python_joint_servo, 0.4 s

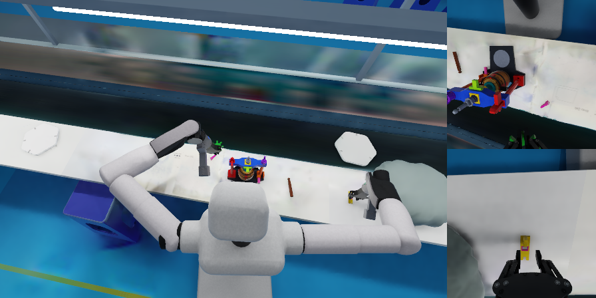R joints 88 90 -119 -71 -99 -60 -17, 268 -615 57, 2 -1 -100, 20 98 0, 27. L joints -104 49 104 -103 6 -35 -61, 422 105 257, 16 -29 -94, 1 96 -29, 4. Camera -113 34 1297, 47 3 -88, 2 -100 -2
right.servo_j([1.534, 1.567, -2.074, -1.241, -1.723, -1.047, -0.293])
right.gripper.move(0.027)
left.servo_j([-1.808, 0.861, 1.807, -1.802, 0.099, -0.603, -1.070])
left.gripper.move(0.004)

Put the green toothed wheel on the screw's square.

right.servo_j([1.528, 1.558, -2.080, -1.215, -1.749, -1.053, -0.332])
right.gripper.move(0.026)
left.servo_j([-1.901, 0.360, 1.776, -1.629, -0.208, -0.385, -1.371])
left.gripper.move(0.000)
